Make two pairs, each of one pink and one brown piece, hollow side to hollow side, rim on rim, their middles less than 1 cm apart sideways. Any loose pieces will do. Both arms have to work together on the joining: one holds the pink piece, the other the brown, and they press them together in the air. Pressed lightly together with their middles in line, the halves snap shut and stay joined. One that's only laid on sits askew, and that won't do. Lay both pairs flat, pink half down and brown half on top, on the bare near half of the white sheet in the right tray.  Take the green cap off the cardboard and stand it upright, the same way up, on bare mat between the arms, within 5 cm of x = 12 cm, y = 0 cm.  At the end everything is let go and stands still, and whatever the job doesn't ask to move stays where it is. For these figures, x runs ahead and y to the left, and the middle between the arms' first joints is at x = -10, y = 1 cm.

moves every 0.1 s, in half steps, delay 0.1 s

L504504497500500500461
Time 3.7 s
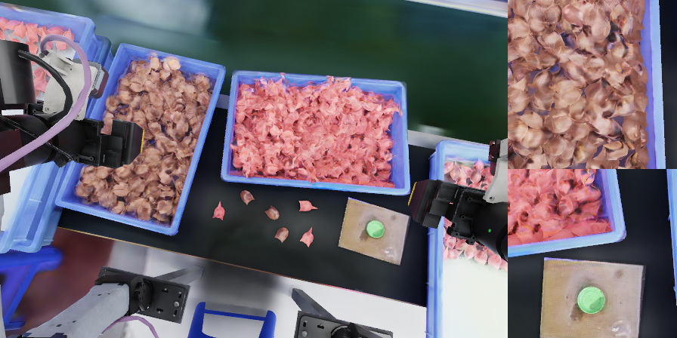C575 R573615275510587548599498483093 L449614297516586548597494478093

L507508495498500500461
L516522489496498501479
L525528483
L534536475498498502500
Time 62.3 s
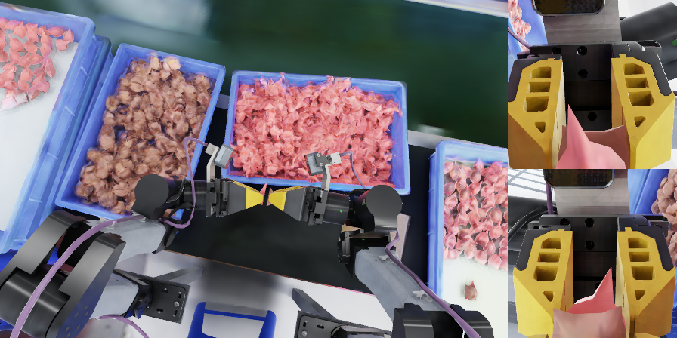C575 R507641280402500521506595530025 L502640276599489500490403480024

R487502506 L515502503
R485502505 L516502501
R487502506 L517504503
R489502508 L515504505
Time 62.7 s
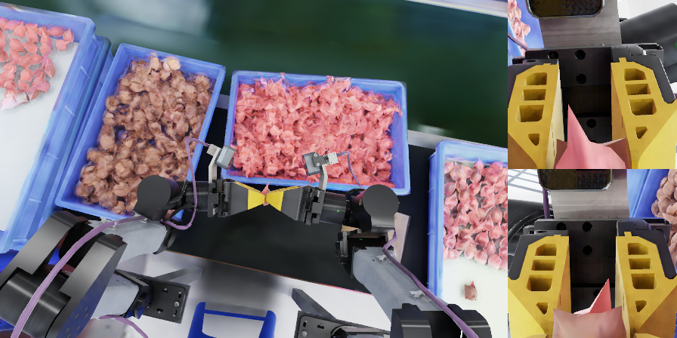C575 R506642280402500521506595530025 L503640276599489500490403479024

R487502506 L517504503
R487502506 L519504503
R485502505 L520504500
R500500500500500500500 L500500500500500500500
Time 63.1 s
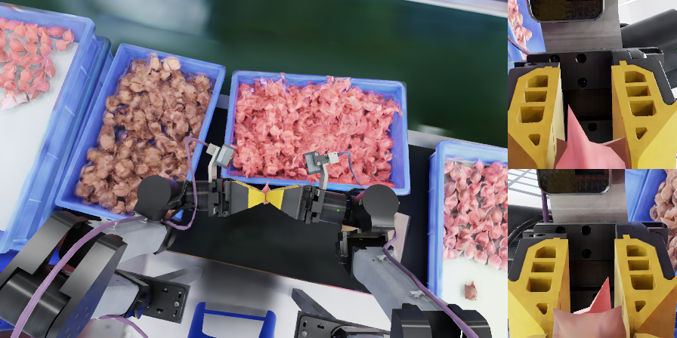C575 R506641281403500522507595530025 L503640276599489502490403479024

L500500500
hold
hold
L502500500500500500526
L502500500500500500526
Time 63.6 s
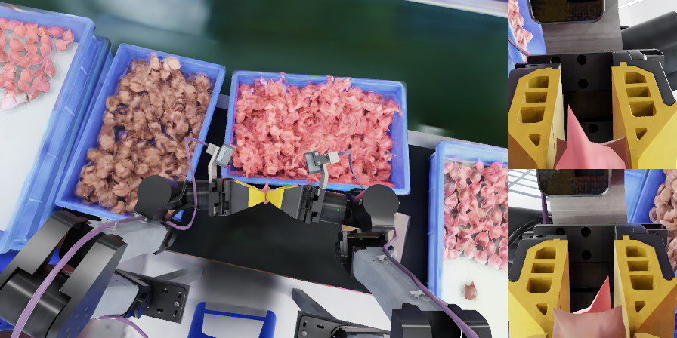C575 R506641281403500523507595530025 L503640277599489503490403479029

L502500500500500500515
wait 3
R504500499 L496500501
R508500499 L490500502
R522500496 L479500496
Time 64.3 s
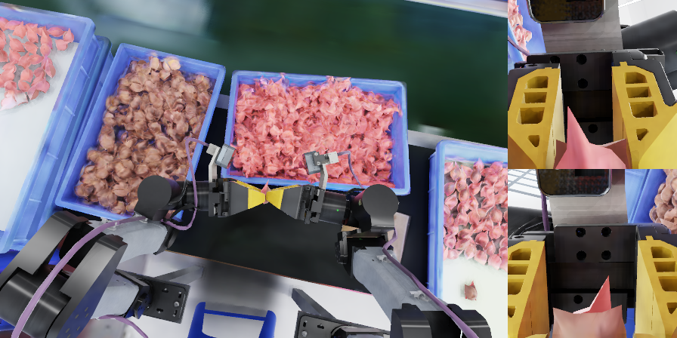C575 R506641281403500522507595530025 L503640276599489502490403479049

R533500494 L470500489
R553500488499510496500 L464498480
R564502484499520492500 L464488472506500497500
R577506478500530488500 L473478475509500494500
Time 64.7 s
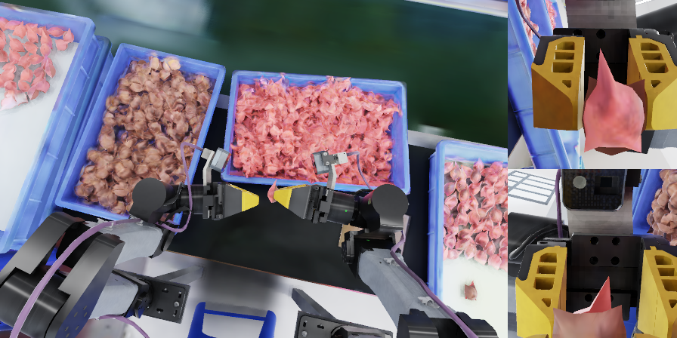C575 R511640281404500526509595531025 L500643275600491503492402484049

R584522470495538485500 L478476482511500494500
R562540474488530490500 L486480490511500494500
R562548474484530491500 L489484496509500496500
R568552473482532491500 L494484499509500496500
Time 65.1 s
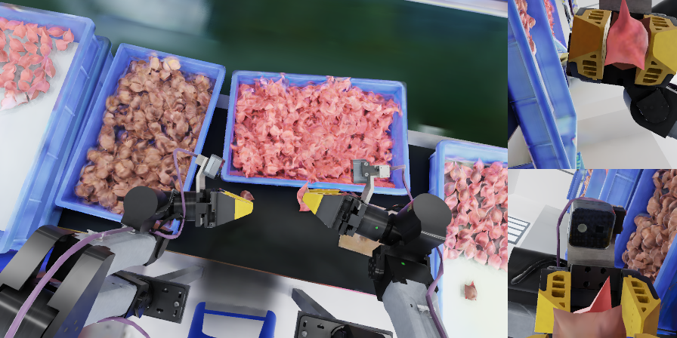C575 R524635279410504543521591535025 L497642272600491502492402483049

R569546475484532491500 L494484499509498496500
R573534474488534488500 L494484501509498494500
R575528474489532486500 L494484501509498494500
R571520479492530487500 L494486501508498497500
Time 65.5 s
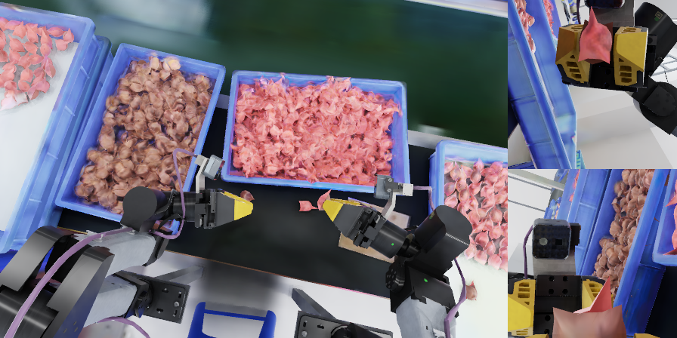C575 R535639277419511558532591527025 L497641271600491502491402482049

R570520473490528481500 L496490501506498497500
R569522465488526480500 L498494498
R562520464488522482500
R559524457484516479500
